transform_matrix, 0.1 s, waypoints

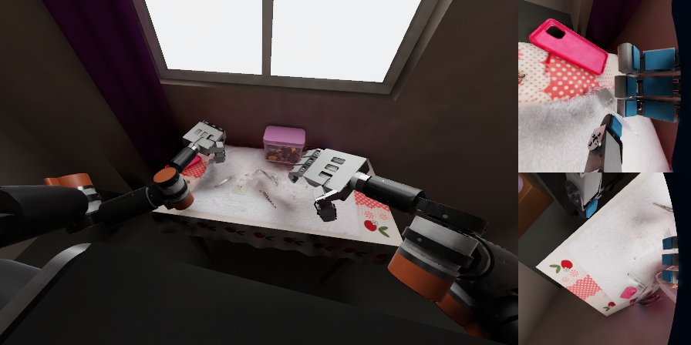R 471 -109 110, 9 -45 -89, -96 -28 4, 141, tips -102 -34 150, -164 -200 127, -134 -218 126, -105 -236 124. L 666 321 47, 11 25 -96, 90 38 20, 0, tips -98 77 127, -80 85 111, -49 89 92, -24 103 80. Base. Head 12 46. Camera 126 13 553, 68 15 -72, 21 -98 0
right matrix: 0.262 -0.961 0.094 0.471 -0.850 -0.276 -0.449 -0.109 0.457 0.038 -0.889 0.110; gripper: 0.141; thumb: -0.102 -0.034 0.150; index: -0.164 -0.200 0.127; middle: -0.134 -0.218 0.126; ring: -0.105 -0.236 0.124
left matrix: -0.414 0.903 0.112 0.666 0.892 0.378 0.246 0.321 0.180 0.202 -0.963 0.047; gripper: 0.000; thumb: -0.098 0.077 0.127; index: -0.080 0.085 0.111; middle: -0.049 0.089 0.092; ring: -0.024 0.103 0.080
base: 0.000 0.000 0.000
head: 0.207 0.798

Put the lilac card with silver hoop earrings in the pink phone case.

right matrix: 0.252 -0.964 0.082 0.471 -0.856 -0.261 -0.447 -0.109 0.452 0.042 -0.891 0.110; gripper: 0.142; thumb: -0.102 -0.034 0.149; middle: -0.135 -0.219 0.125; ring: -0.105 -0.237 0.123
left matrix: -0.382 0.917 0.112 0.664 0.906 0.348 0.240 0.332 0.181 0.193 -0.964 0.046
